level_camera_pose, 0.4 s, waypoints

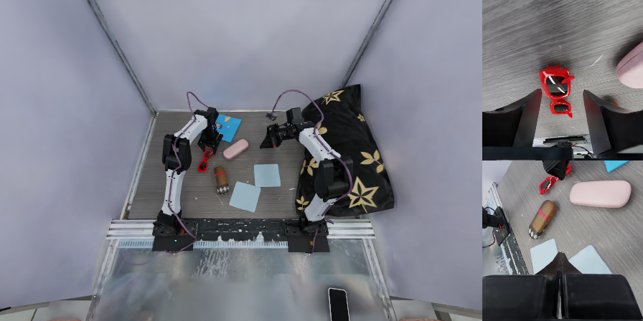R 93 766 527, -84 51 17, 47 54 70, 0. L -189 911 596, 1 100 4, 95 0 -33, 63. Camera 954, -1 87 50, 100 1 0
R523691382416551517547554570000 L453728399501600504595500467063

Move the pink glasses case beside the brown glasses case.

R523691382416551518547553570000 L490717407530592526565500424082
